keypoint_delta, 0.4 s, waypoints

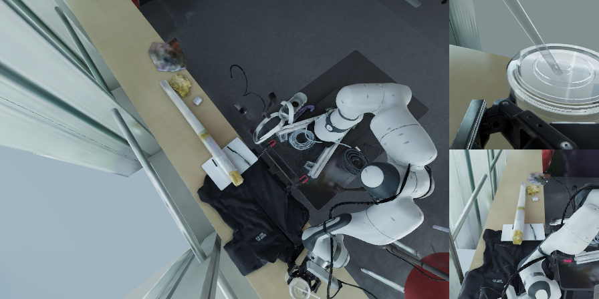R 344 1014 -404, -52 29 -80, -84 -1 54, 83. Camera 1102, 0 96 28, 100 0 0

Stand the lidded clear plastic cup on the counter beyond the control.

R502499510498500502505500496
